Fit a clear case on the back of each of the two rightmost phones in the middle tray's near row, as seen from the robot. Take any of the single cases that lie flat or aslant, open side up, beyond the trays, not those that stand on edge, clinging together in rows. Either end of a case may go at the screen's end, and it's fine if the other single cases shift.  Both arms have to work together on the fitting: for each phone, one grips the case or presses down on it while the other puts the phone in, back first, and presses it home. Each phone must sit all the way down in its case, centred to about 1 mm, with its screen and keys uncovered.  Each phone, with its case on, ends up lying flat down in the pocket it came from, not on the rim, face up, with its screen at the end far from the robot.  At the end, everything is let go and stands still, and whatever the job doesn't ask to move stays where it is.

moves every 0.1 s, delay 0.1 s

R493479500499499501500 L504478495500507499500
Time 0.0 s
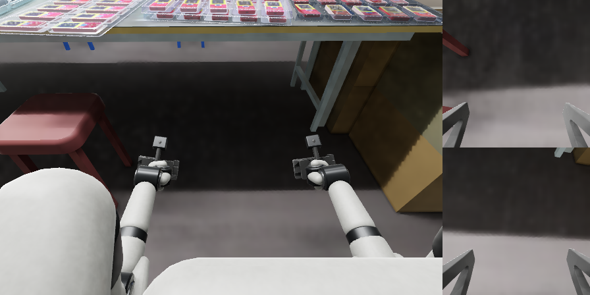C546 R581659383511566574598479504089e574605266 L442661381486567573598519501089e454604264

R487457500499499502500 L511457490500515498500
R483442503500498502500 L511447487500518498500
R484447501499498502500 L510451485499518498500
R485448501499498501500 L509452483499518498500
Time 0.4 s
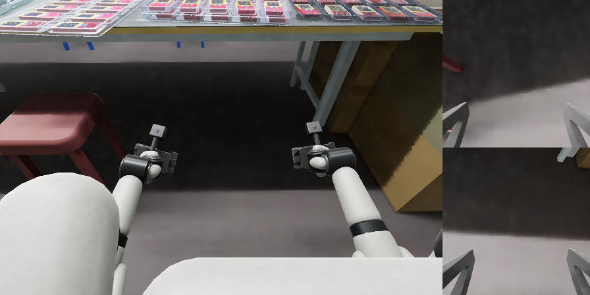C546 R575643383508569572598482506089e575604267 L446643378502566575597517483089e445602258

R485447501499498501500 L509453482498518498500
R484445502499498502495e494494517 L511451484498518498495
R485444503499499502495e493492521 L511451485499518498495
R482444503500498503500 L511451485498518498500
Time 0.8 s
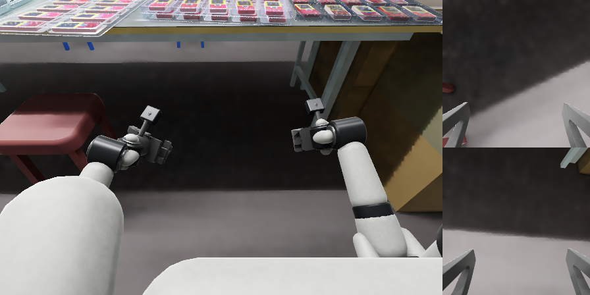C546 R569623382505572569598484510086e575601272 L449622372523566572590514459086e432595254

R483443503500498502500 L512450484498518499500
R484444503500499502500 L513450484498518499500
R483443503500498503500 L512448485499518498500
R489443504503497502500 L512449485498518498500
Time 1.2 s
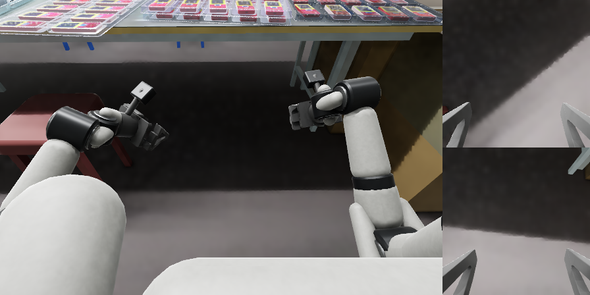C546 R560602382498574567598490514084e574595282 L453601367541566563578511438084e422584254

R500463502499501499500 L509466491499512499500e488456497
R495465502501499501500 L509464490499512499500e488453497
R495476500499500501500 L505475493498508499500
R497485499497502500500 L501487496498503500500
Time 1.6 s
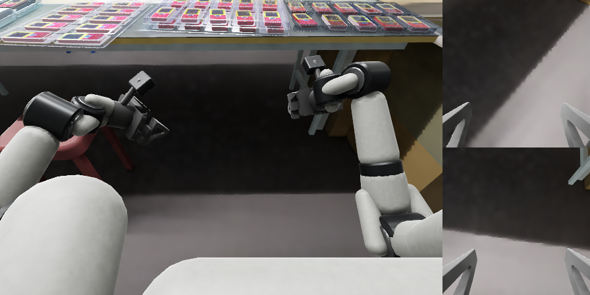C546 R555596386497573569598490515084e571593288 L453596367553565554565510424084e412579257

R492474500499499501494 L503475493498507499495
R494477498497501501494 L504478492498507499495
R492466500500499501500 L505464491499511499500
R494472500499500501500 L504473493499508499500
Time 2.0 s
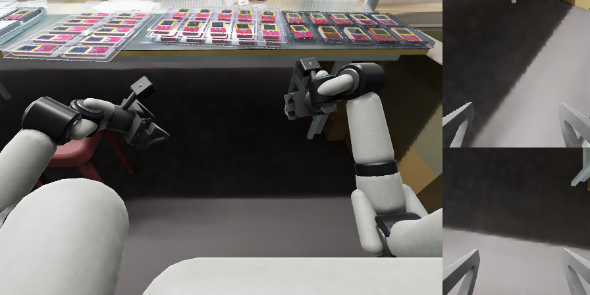C546 R557590382494574567598492517079e575585285 L460590361559565548558508419080e416569252

R497485498496502500500 L500486497499503500500
R494473500499500501500 L504474493498507499500e495459499
R493476498497501500500 L503477493498507499500e495460499
R492466501500499501500 L505462491498511500500
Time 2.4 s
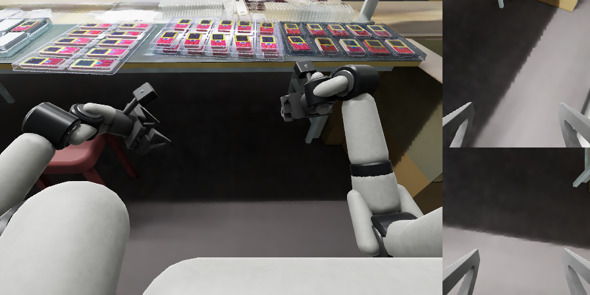C546 R554596382494575566598494516079e571590285 L461597360564565541549506413080e412572254

R493473500499500501500 L502473494498507500500
R498484498496502499500 L502485497499503500500
R494474500499500500500 L504473493499507499500
R494476498497501500500 L503477493498507499500
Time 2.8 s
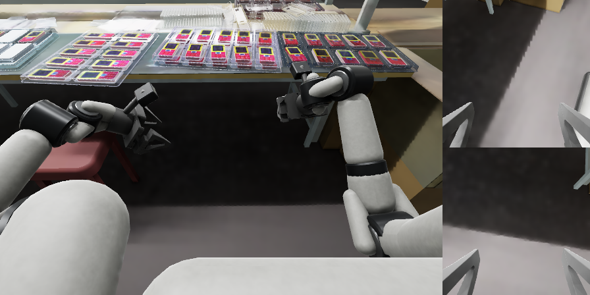C546 R553597383491576565598494519079e574590286 L464597357567565536542506410080e415569252

R491465501500498502500 L505464491498511499500
R493473500499500501500 L503472494498508499500
R498484499497503499500 L502484497500504500500
R494474500498500501500 L504474492498508500500
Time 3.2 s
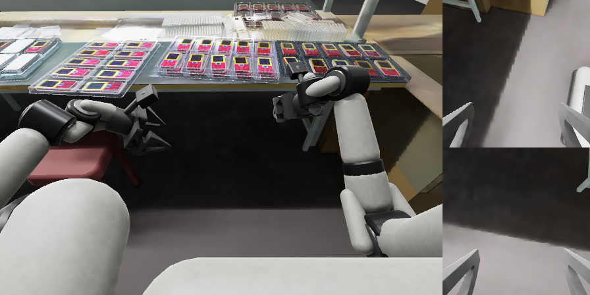C546 R547600382490576564598496520079e569593286 L463600355571565528532505405080e411570252

R493478497496500501500 L503477492498507499500
R493465501500499501500 L505461492499510499500
R495473499497501499500 L502472494498507500500
R492469501500499501495 L504468493499509500495
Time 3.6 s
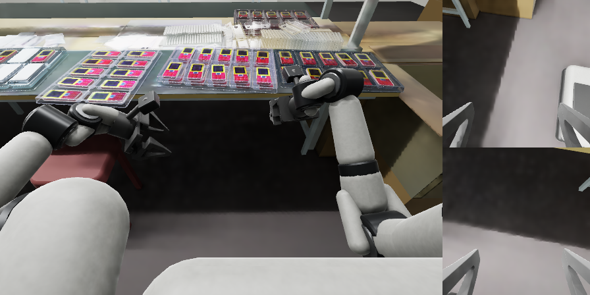C546 R550600383488577563598498522079e572591286 L469599353574564519522503402080e415567254

R494478499496502500495 L502479495499506500495
R494473500499500501500 L503473493498508500500
R495479498497501500500 L502480494498506500500
R494474498497501499500 L503472495500507500500
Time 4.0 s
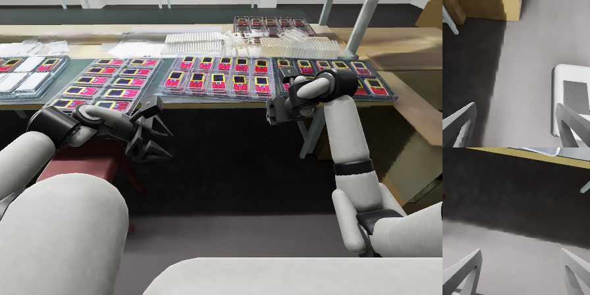C545 R544602388486578561597499522074e568592292 L468603356576564510512502401075e413567262

R492471500499499501500 L505468492498509499500
R495478499497501500500 L504476494498507499500
R499489499497502499500 L500487500
R500494499 L500495499e500487500
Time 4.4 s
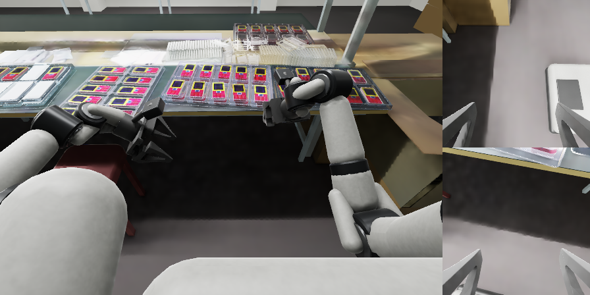C545 R536603384485579560597500524074e562591288 L464602350577564504504502400075e408566258

L501498498
R501503499
R501504499
R501504499
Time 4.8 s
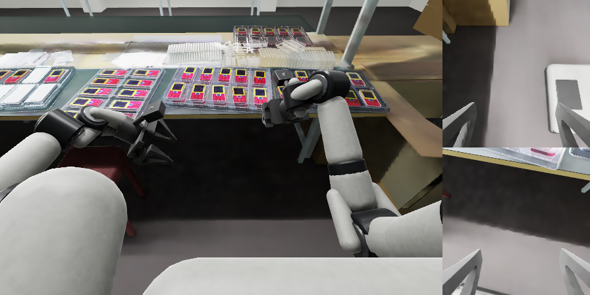C546 R544603381487579559598500522074e568590285 L472604348577564502501501400075e414566257

R501502499
hold
hold
hold
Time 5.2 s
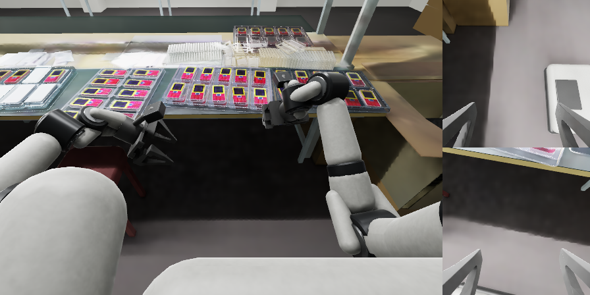C546 R544604380487580559598500521074e567591285 L472604348577564501501501400075e414566258

hold
B504502500
B509504498
B513506497
B517508496
B518509496
B518509496
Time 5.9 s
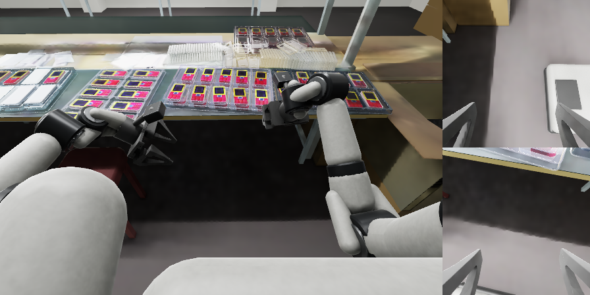C546 R544604381488580559598500521074e567591285 L471604348577564501501501400075e414566258

B518509495
B518509495
B518509496
B518509496
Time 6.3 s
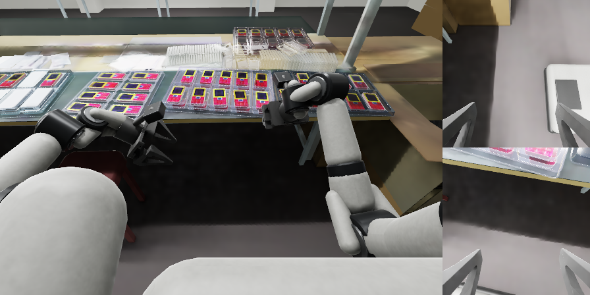C546 R541608383487580559598500522074e565595287 L469608349577564502502501400075e413570258

B518509495
B518509495
B518509495
B518510495
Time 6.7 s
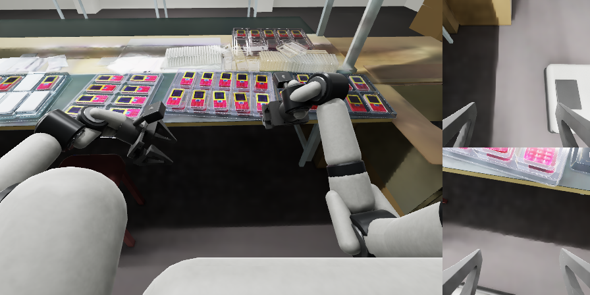C546 R542609382488580559598500521074e565595286 L469609349577564501501501400075e412570259

B517510495
B517510495
B517509496
B518509496
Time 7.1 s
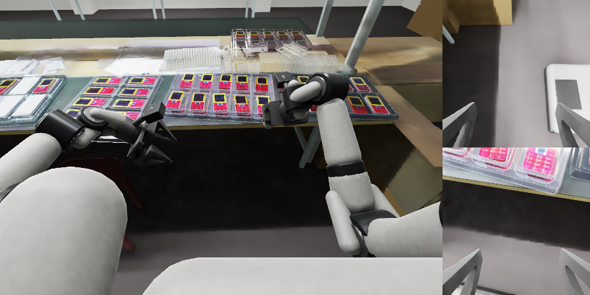C545 R543609385487580559598500522074e566596290 L470609352577564502502501400075e414571262

B518509496
B518509495
B518509495
B518509495
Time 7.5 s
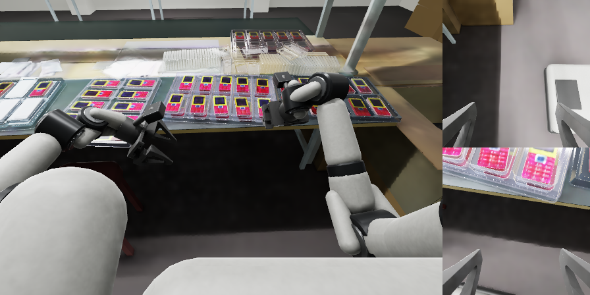C546 R540606383486580559597500523074e565593288 L468606349577564503504501400075e412568257

B518509495
B518509496
B518509496
B517509495
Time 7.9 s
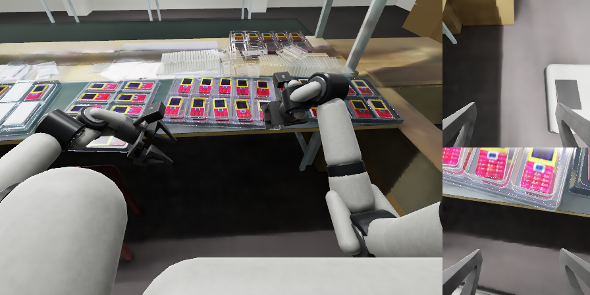C546 R537609380487580559598500521074e560596284 L465609347577564502502501400075e408571257

B517509495
B517509495
B518509495
B518509496
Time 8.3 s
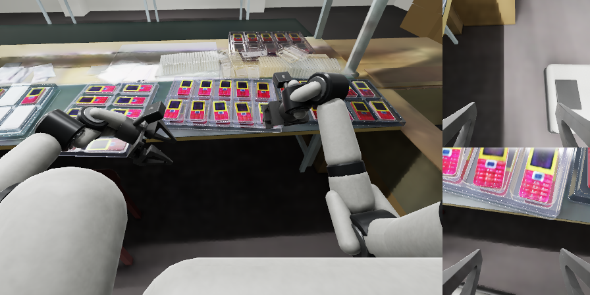C546 R541607386487580559597500523074e566593290 L469606352577564503503501400075e413568261

B518509496
B518509495
B518509495
B518510495
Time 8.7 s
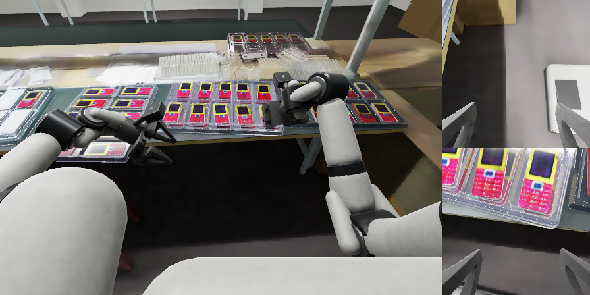C545 R541606384487580559598500522074e564592288 L468606351577564502502501400075e412568260

B518510496
B517510496
B517509495
B517509495
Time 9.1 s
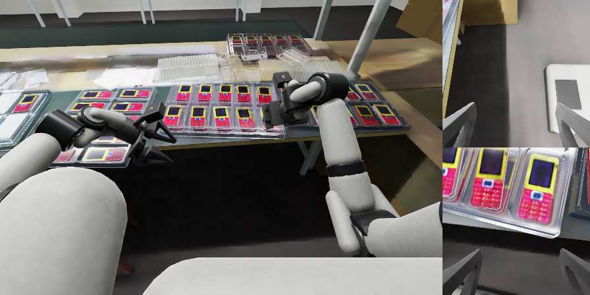C546 R541608377486580559597500523074e566595282 L469608343577564503503501400075e414570252

B518509495
B518509495
B518509496
B518509496
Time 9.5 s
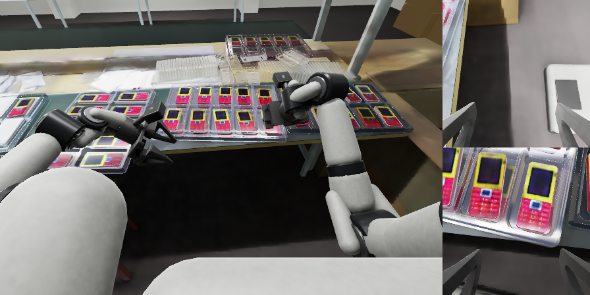C546 R538611381487580559598500522074e561598286 L465611348577564502502501400075e409573257

B518509495
B518509495
B518509495
B517509495
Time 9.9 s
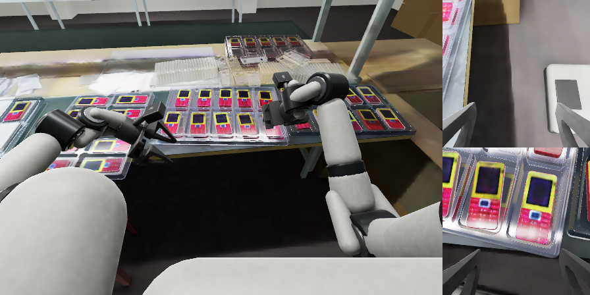C546 R545608382486580559597500523074e569595287 L473608348577564503503501400075e417570257

B517509496
B517510496
B518510496
B518510495
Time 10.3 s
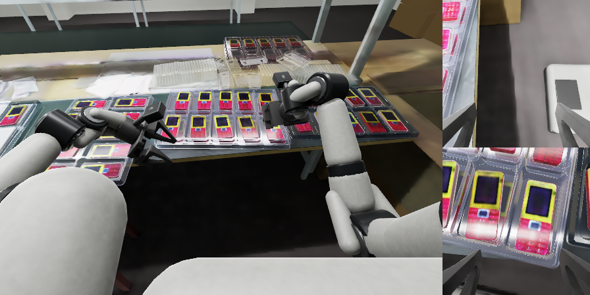C546 R539609382487580559598500522074e562595287 L466608349577564502502501400075e410570258

B518509495
B518509495
B518509495
B518509495
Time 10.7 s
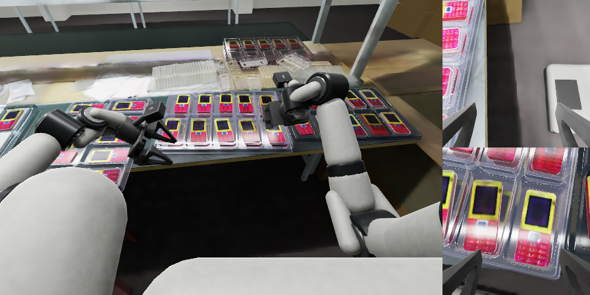C546 R541606382487580559598500522074e565593287 L469606349577564502502501400075e412568259

B518509495
B517509496
B517509496
B517509495
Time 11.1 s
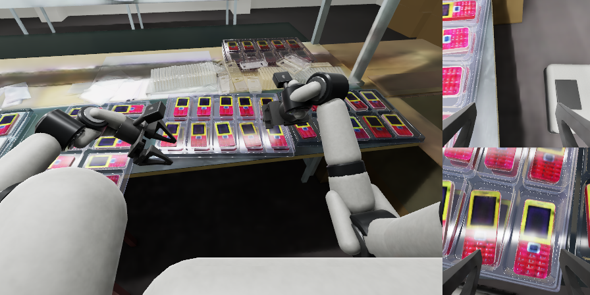C546 R543605381487580559598500522074e567591285 L471605348577564502502501400075e414567257

B518509495
B518510495
B518510496
B518510496
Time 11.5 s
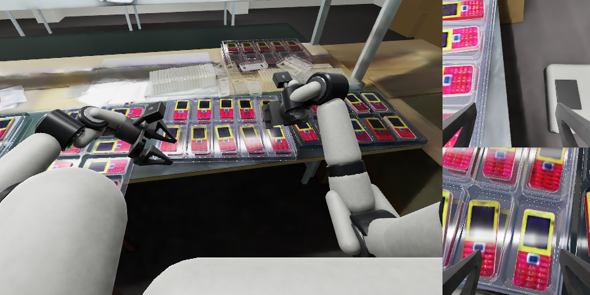C546 R541606385487580559598500521074e564592289 L469605352577564502502501400075e412567261

B517509496
B517509495
B517509495
B518509495
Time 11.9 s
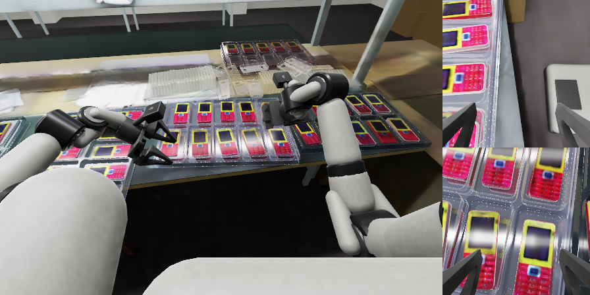C546 R540606382487580559598500521074e563592286 L467606349577564502502501400075e410568258

B518509495
B518509495
B518509495
B517510496
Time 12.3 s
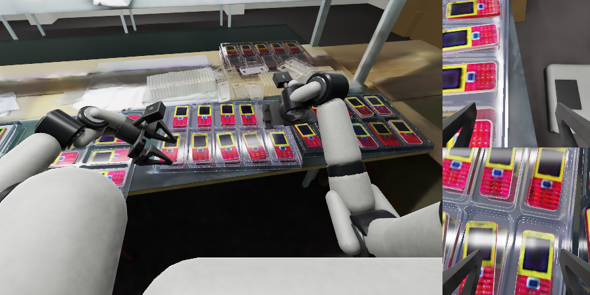C546 R547603379488580559598500520074e569590283 L474603347577564501501501400075e416565257

B517510496
B517510495
B518509495
B518509495
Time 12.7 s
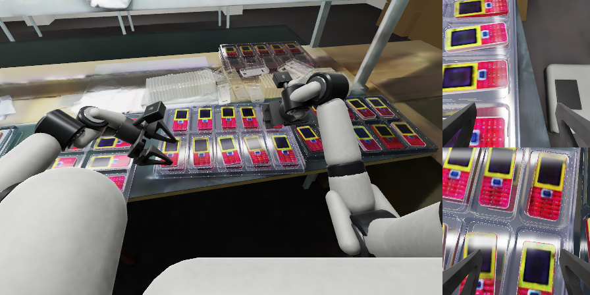C546 R539607384487580559597500522074e563593288 L467606350577564502503501400075e411568259

B518509495
B518509496
B518509496
B518509496
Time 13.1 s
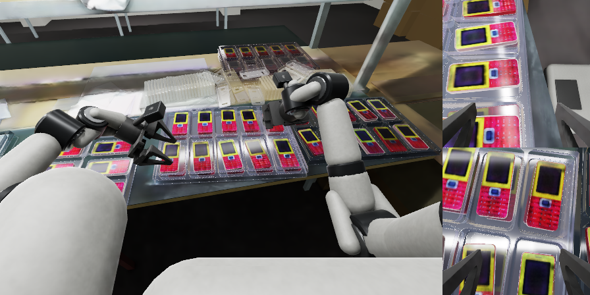C546 R545607383487580559598500522074e568593288 L472607350577564502502501400075e416569259

B517509495
B517510495
B517510495
B517510495
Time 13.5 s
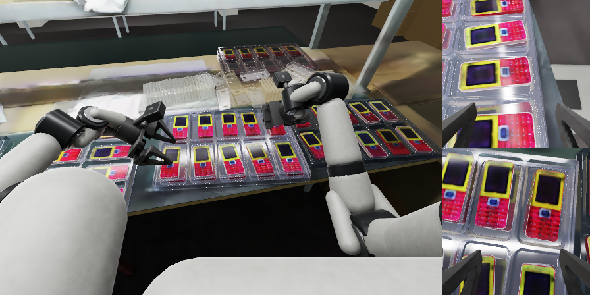C546 R540609382487580559598500521074e564595286 L468609349577564502502501400075e411571259

B518509495
B518509496
B518509496
B518509495
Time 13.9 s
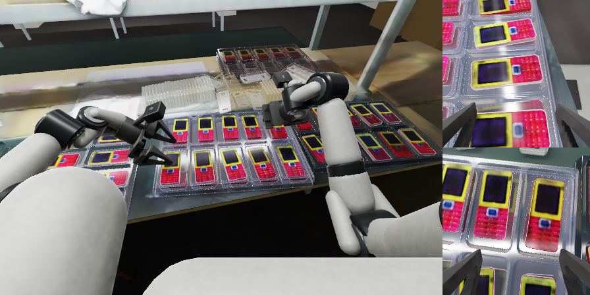C546 R546606382487580559598500521074e569593286 L473606349577564502502501400075e416568258

B518509495
B517509495
B517510495
B517510496
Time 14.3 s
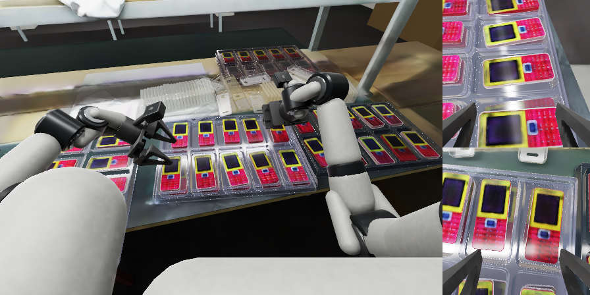C546 R541608386487580559598500522074e565594290 L469608352577564502502501400075e412570261

B517510496
B518509496
B518509495
B518509495
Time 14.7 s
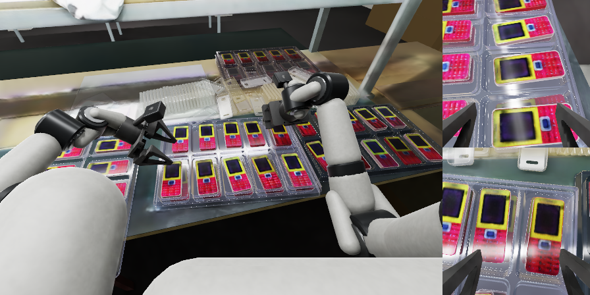C546 R540606383487580559598500521074e564593287 L468606350577564502502501400075e411568259

B518509495
B517510495
B517510495
B517510495
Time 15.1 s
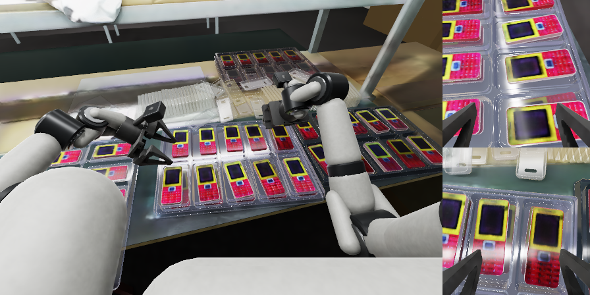C546 R543608387486580559597500523074e568595292 L471608352577564503504501400075e416570261

B518509496
B518509496
B518509496
B518509495
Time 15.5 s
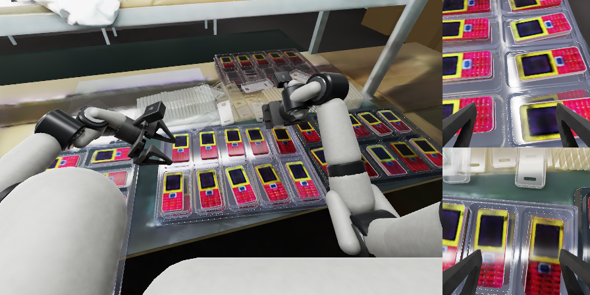C546 R539608383487580559598500522074e563595287 L467608350577564502502501400075e410570259

B517509495
B517509495
B517510495
B517510495
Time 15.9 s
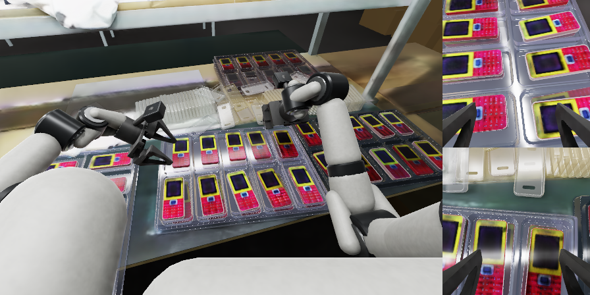C546 R545608384487580559598500521074e568595288 L472608351577564501501501400075e415570261

B518510495
B518509496
B518509496
B518509495
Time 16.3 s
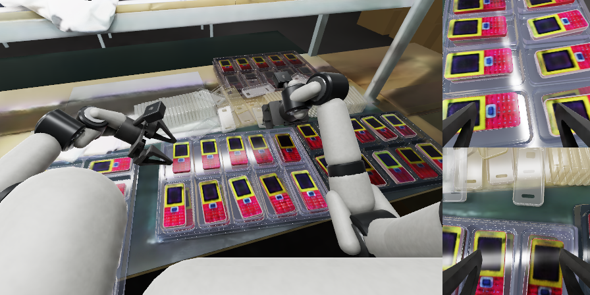C546 R540609383487580559598500522074e564596288 L468609350577564502502501400075e412571259

B517509495
B517510495
B517510495
B517510496
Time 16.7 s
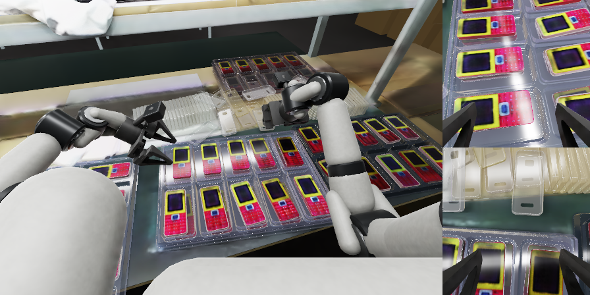C546 R543606381487580559598500521074e566593285 L470606348577564501501501400075e413568258

B518509496
B518509495
B518509495
B517509495
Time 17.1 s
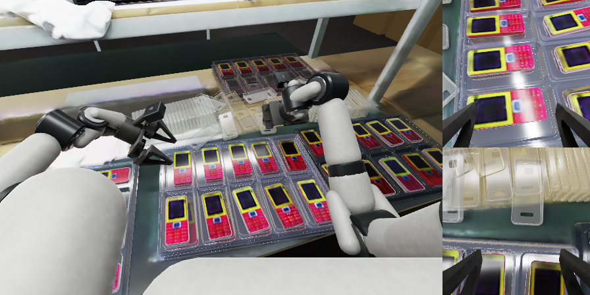C546 R545608386487580559598500522074e569594290 L473608352577564502502501400075e416570261

B517510495
B517510496
B517510496
B518509496
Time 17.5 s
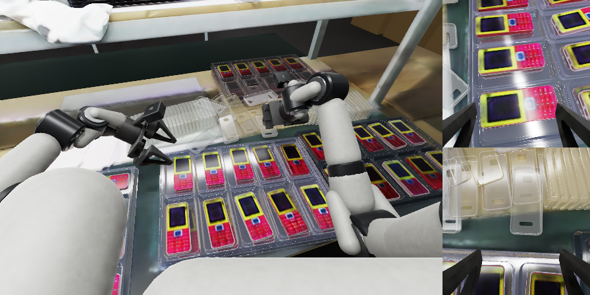C546 R543607386487580559598500522074e567593290 L470607353577564502502501400075e414569262

B518509495
B518509495
B517509495
B517510495
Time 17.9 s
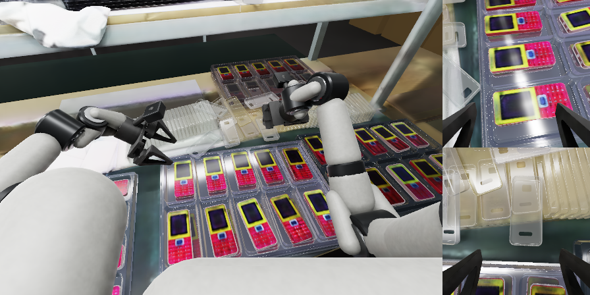C546 R542607381487580559597500522074e566594285 L469607347577564502503501400075e413569256

B513507497
B508505498
B504503499
hold
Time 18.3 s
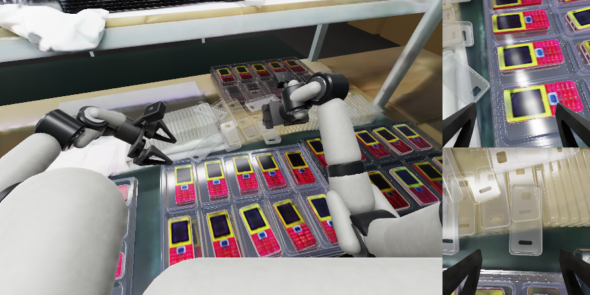C546 R545608387486580559597500523074e570595291 L473608353577564503503501400075e418570261

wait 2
R501513506500501500500
R502527511500502501500
R503525507
R503522505500500500500
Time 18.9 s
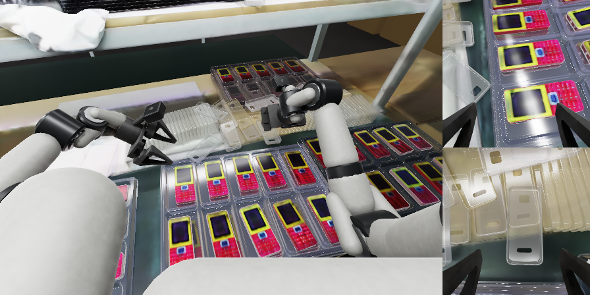C546 R546614389488580559598500521074e570595291 L473608352577564503503501400075e418570261

R500520507e494505495
R501524505499501500500e489505496
R497518502
R499512503
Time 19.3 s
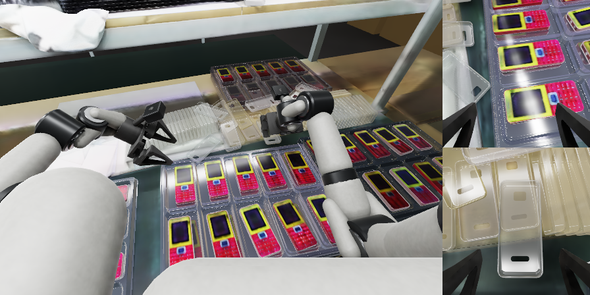C546 R546622392488579560598500520074e570596289 L473608352577564503503501400075e418570261

R500510503
R500510503
R501509503e492503498
R499506502e491503497
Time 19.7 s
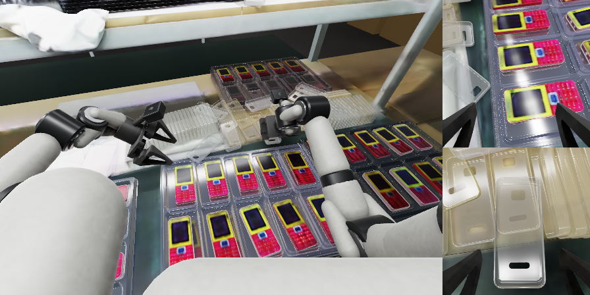C546 R547625394489579560598499519074e569596289 L473608352577564503503501400075e418570261

R494506500
R497507501
R499510501
R499506500
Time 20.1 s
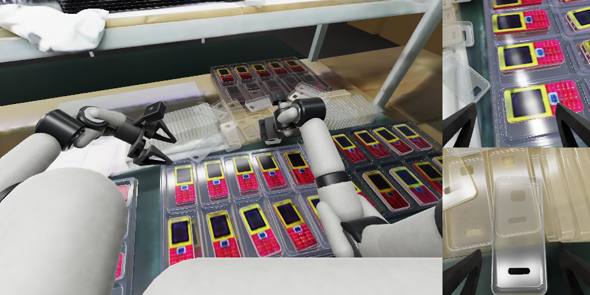C546 R547628394489579560598499519074e567597289 L473608352577564503503501400075e418570261

R498503500
R498502499
R499502499
hold
R498501499
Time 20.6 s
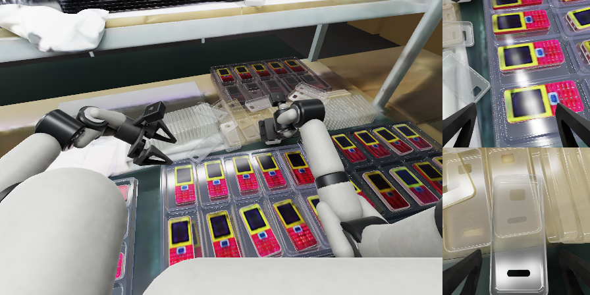C546 R547628395489579560598499519074e567597289 L473608352577564503503501400075e418570261

hold
hold
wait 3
R501501500
R502503500
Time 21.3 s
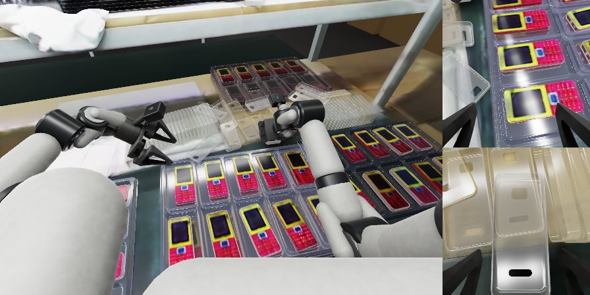C546 R546629394488579560598500519074e567597289 L473608352577564503503501400075e418570261

R502502500
R502502499
R502501499500501499494
R502501499500501499494
